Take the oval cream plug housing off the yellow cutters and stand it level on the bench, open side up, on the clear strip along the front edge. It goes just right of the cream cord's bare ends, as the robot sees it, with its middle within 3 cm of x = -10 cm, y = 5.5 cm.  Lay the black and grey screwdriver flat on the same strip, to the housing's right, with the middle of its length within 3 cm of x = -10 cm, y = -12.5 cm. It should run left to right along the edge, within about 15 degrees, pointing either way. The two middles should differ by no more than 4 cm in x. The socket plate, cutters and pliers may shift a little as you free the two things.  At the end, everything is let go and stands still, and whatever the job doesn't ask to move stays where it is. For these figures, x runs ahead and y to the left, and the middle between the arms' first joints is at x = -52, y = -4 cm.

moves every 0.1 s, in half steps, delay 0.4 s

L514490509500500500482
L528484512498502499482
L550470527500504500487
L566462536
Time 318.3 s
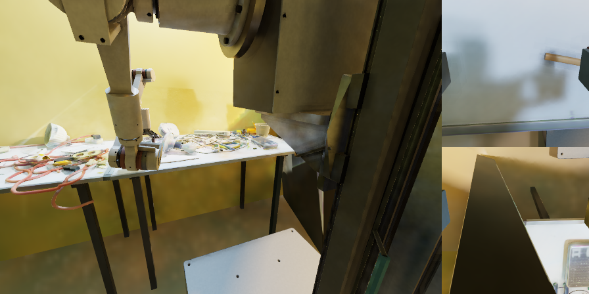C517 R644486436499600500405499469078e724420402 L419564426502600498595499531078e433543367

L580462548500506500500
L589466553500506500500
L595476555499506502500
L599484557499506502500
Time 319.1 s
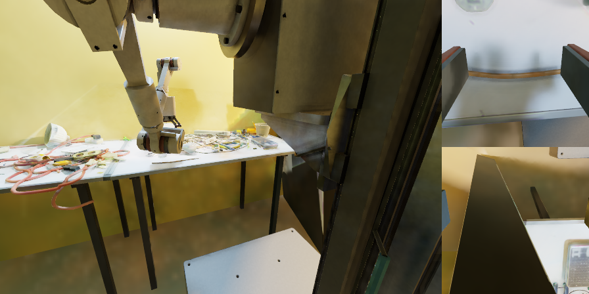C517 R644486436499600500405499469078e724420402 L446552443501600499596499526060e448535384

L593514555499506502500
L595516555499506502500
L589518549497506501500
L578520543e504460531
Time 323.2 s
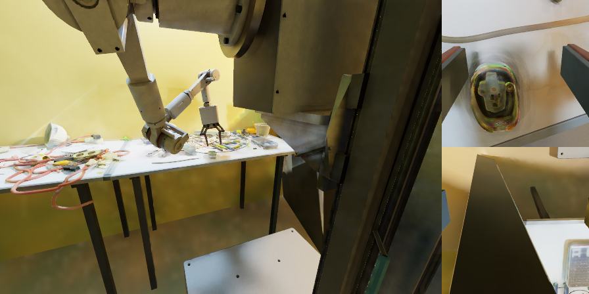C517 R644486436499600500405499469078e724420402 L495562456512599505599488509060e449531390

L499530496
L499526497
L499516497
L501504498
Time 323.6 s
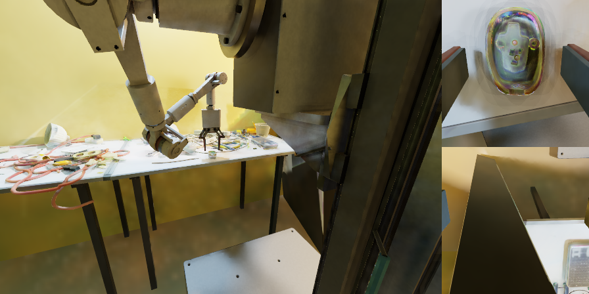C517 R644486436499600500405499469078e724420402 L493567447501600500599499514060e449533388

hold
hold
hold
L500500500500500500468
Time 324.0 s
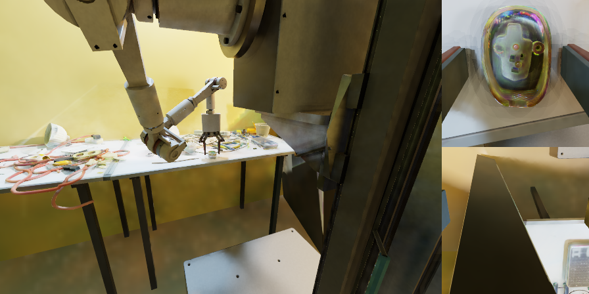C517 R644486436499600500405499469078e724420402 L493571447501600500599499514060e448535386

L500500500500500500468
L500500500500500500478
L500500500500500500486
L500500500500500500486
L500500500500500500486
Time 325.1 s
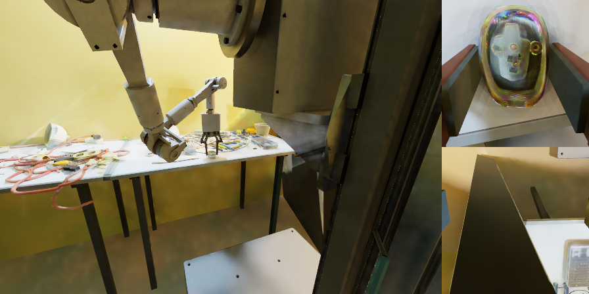C517 R644486436499600500405499469078e724420402 L493570446501600499599499514043e449535386

L499514497
L499504497
hold
hold
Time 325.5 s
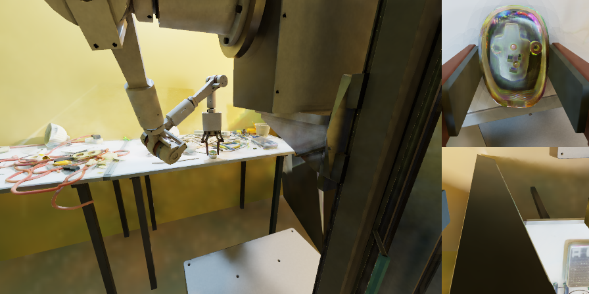C517 R644486436499600500405499469078e724420402 L494569443501600500599499514043e449536385

L500500500500500500514
L500500500500500500514
L500500500500500500512
hold
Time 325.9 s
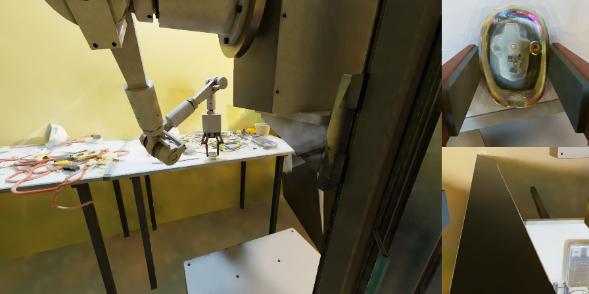C517 R644486436499600500405499469078e724420402 L494571443501600500599499514043e449537384

hold
hold
hold
L500484500
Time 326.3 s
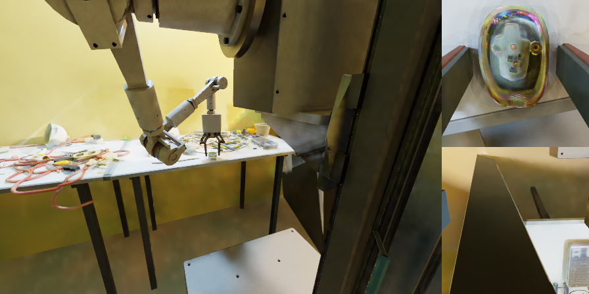C517 R644486436499600500405499469078e724420402 L494571443501600500599499514054e449536384

L499466502
L509452512500488500500
L516442521500478500500
L541462551500474500500
L561486577502470501500
L569498585502470501500e542440554
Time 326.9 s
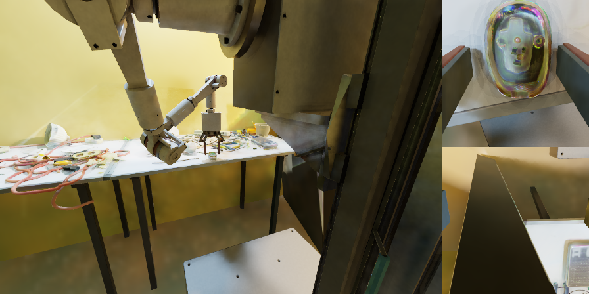C517 R644486436499600500405499469078e724420402 L494567442501600499599499516055e450535386

L569500585500472500500e537432556
L557498578499474502500
L555500566500476500500
L542500549500484500500e521444535
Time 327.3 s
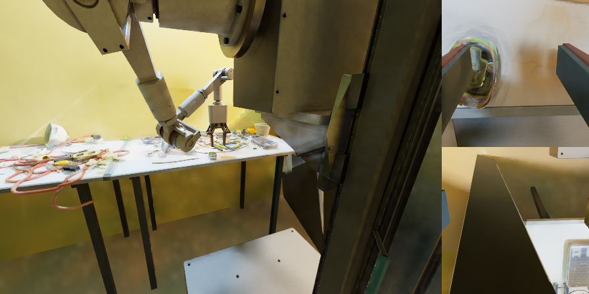C517 R644486436499600500405499469078e724420402 L503562454501600499593499536055e461528394

L529498536500488500500e504448531
L512496521501494503500
L502498505
hold
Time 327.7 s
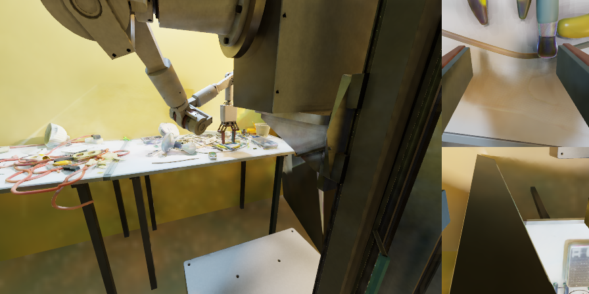C517 R644486436499600500405499469078e724420402 L516562469501600499585499552055e469516403

hold
hold
L510510491501500498475
L519522481501498498475
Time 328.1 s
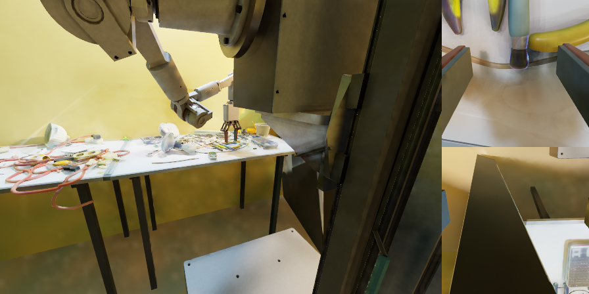C517 R644486436499600500405499469078e724420402 L518562473501600500583500556055e469510406

L520532480498498499483
L517536483e493508495
L510532491e485504499
L503526499
L497524501
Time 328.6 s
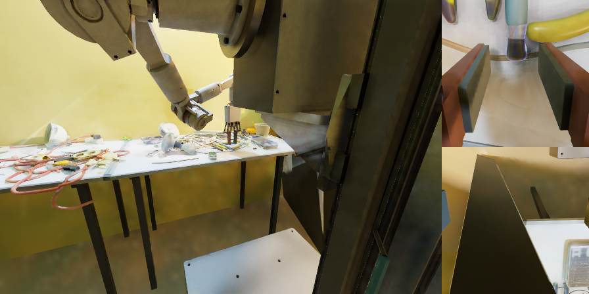C517 R644486436499600500405499469078e724420402 L520564471501600500582499557031e470512405

L499520502
L500512500
hold
hold
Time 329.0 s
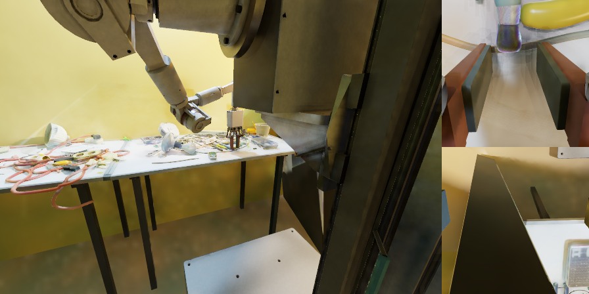C517 R644486436499600500405499469078e724420402 L523570470502600500583499556030e469513405

hold
L493500502
L489500502
L491500501
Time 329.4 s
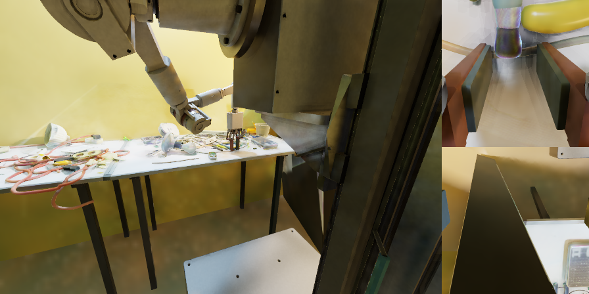C517 R644486436499600500405499469078e724420402 L523572470502600500582499557030e469514404

hold
hold
hold
L500500500500500500470
L500500500500500500470
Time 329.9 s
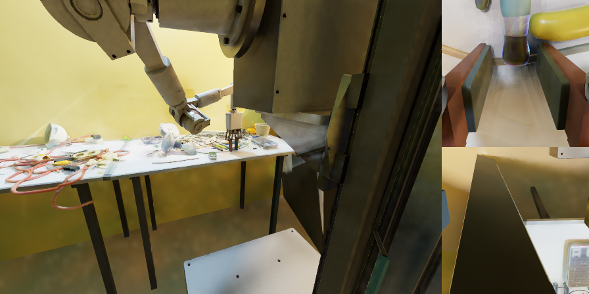C517 R644486436499600500405499469078e724420402 L521573470501600500582499557030e468514404

L500500500500500500481
L500500500500500500485
L500500500500500500485
L500500500500500500485
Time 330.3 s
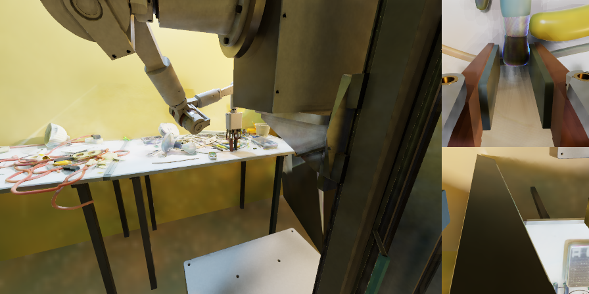C517 R644486436499600500405499469078e724420402 L521573470501600500583499556018e468514404

L508498490
L514496479
L521496471
L525498466
L526496463
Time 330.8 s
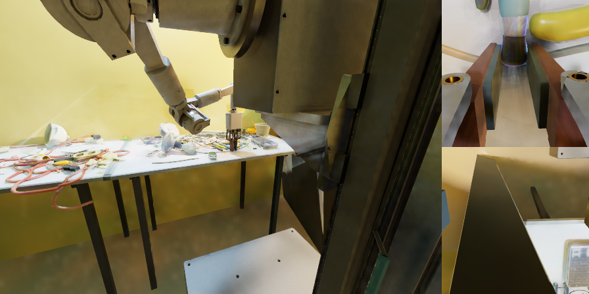C517 R644486436499600500405499469078e724420402 L521572470501600500583499556016e468515404

L529494461
L521474471
L515452482
L508450490
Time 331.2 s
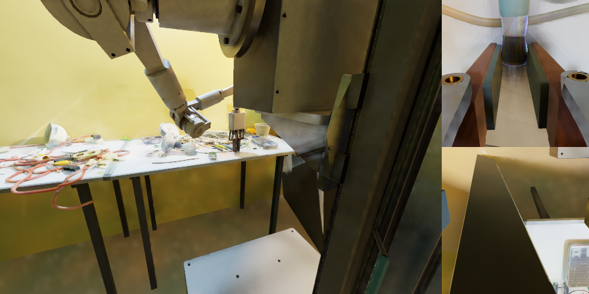C517 R644486436499600500405499469078e724420402 L525572464501600500582499557016e469517402

L506454496
L503474499
L502492501
hold
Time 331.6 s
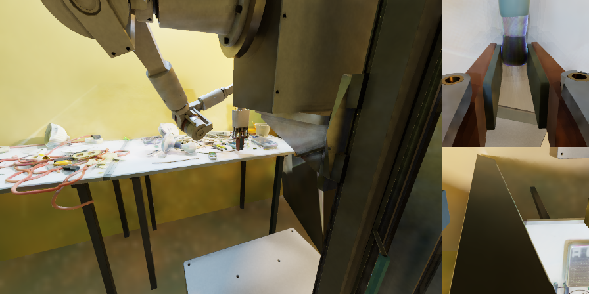C517 R644486436499600500405499469078e724420402 L529566457501600499583500556016e471518401

hold
L493500495500526500490
L484502492502550501490
L477502492502556501490
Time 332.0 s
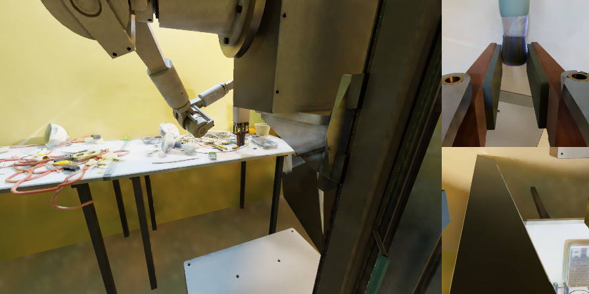C517 R644486436499600500405499469078e724420402 L529562457501600499583499556016e471517402

L478502490500558500490
L478500490500558500490
L477500492502556501490
L477500492502556501490e481506495
L480502491500558500490e486512493
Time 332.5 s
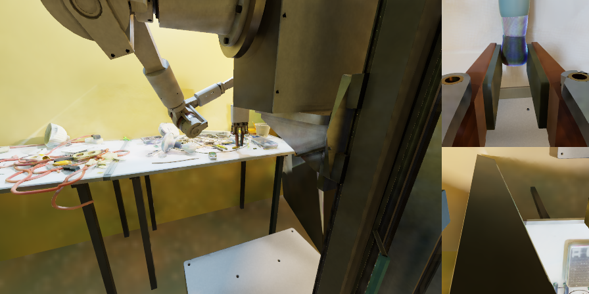C517 R644486436499600500405499469078e724420402 L527561455501600499597499524016e466516403

L483502489500558500490
L480502491500556500490
L478502490499556502490e483508494
L477500492502556501490e489514490
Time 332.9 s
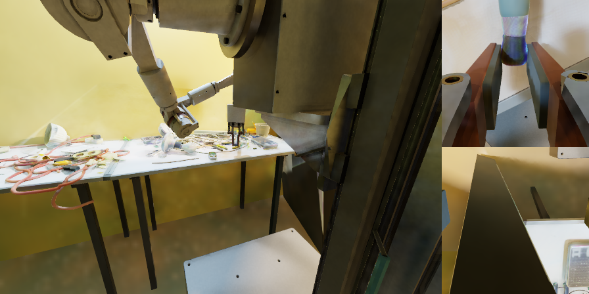C517 R644486436499600500405499469078e724420402 L522561454501600500598499480016e459515404

L484502490501556498490
L483502489500558500490
L482504491501558503490e488512491
L483506494502556501490e498520487
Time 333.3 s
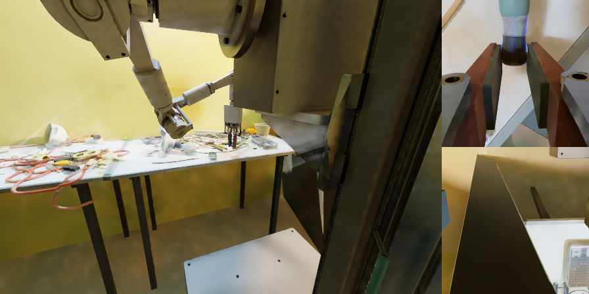C517 R644486436499600500405499469078e724420402 L518561452500600500580500440016e455516403

L491520490498536499490
L489528494500516500490
L492536497e511536474
L498540499e526544469
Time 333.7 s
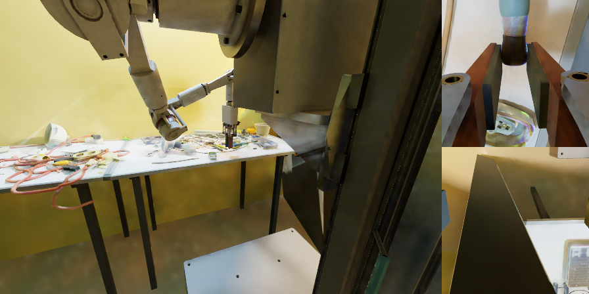C517 R644486436499600500405499469078e724420402 L514562450499600501546501411016e451517401

L506536496
L503526497
L501514498
L501504498e513512492
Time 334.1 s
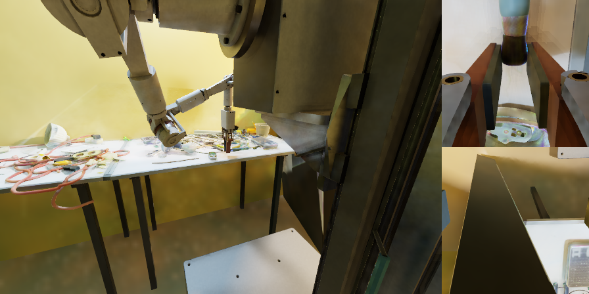C517 R644486436499600500405499469078e724420402 L512569449499600501535501406016e450522398

Le513510492
hold
hold
hold
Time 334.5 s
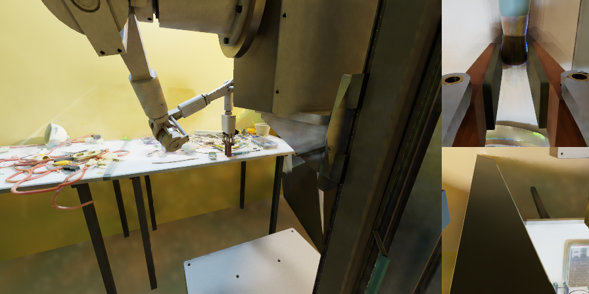C517 R644486436499600500405499469078e724420402 L513572449499600501535501406016e452526395

L500500500500500500524
L500500500500500500524
L498500499500500500521
L500500500500500500506
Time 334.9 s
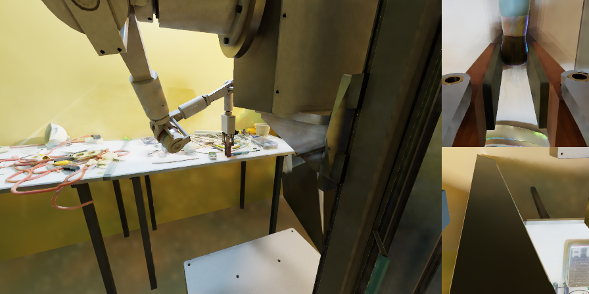C517 R644486436499600500405499469078e724420402 L512573449499600501535501406016e453527394

hold
hold
hold
L500484500
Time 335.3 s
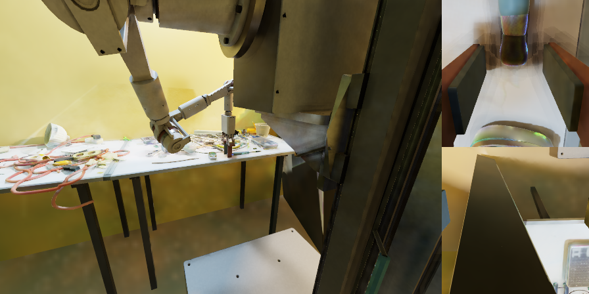C517 R644486436499600500405499469078e724420402 L513573449499600501535501406038e453527394

L500468500
L499450502
L499436502e524486515
L501428503e528482516
L506428502
L503442503
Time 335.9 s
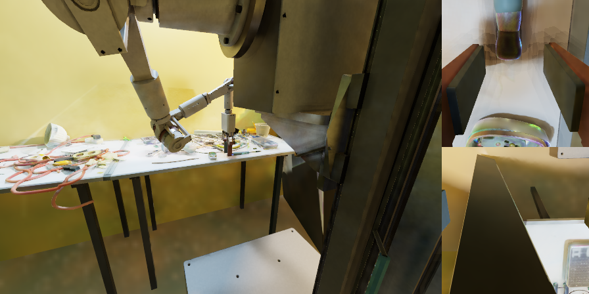C517 R644486436499600500405499469078e724420402 L512569448499600500534500406039e454526395

L503456503
L501478503
L499494502
hold
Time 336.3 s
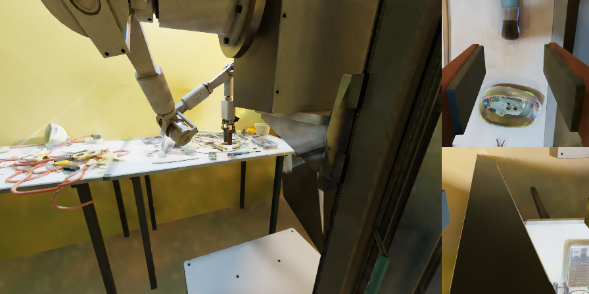C517 R644486436499600500405499469078e724420402 L512555448499600500534500406039e458522399

hold
hold
hold
hold
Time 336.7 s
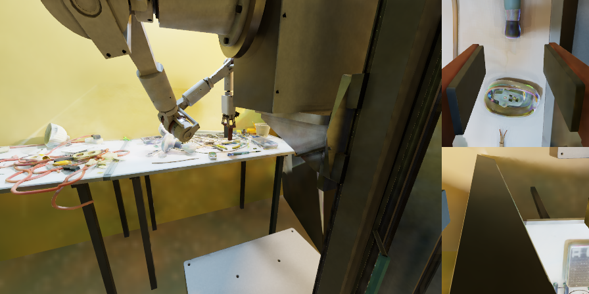C517 R644486436499600500405499469078e724420402 L513551448499600500534501406039e459520400

hold
hold
hold
hold
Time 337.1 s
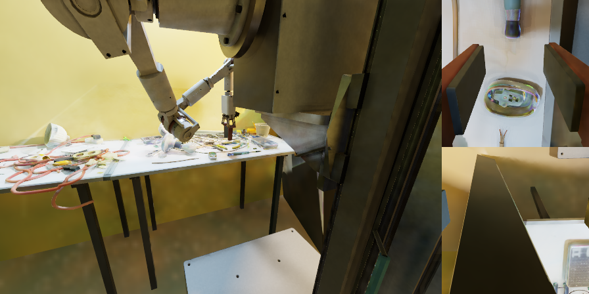C517 R644486436499600500405499469078e724420402 L513551448499600500534501406039e459520400

hold
hold
hold
hold
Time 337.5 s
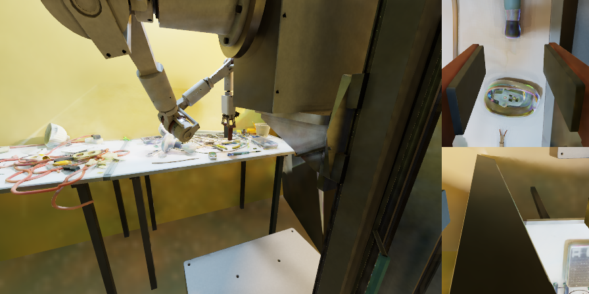C517 R644486436499600500405499469078e724420402 L513551448499600500534501406039e459520400

done
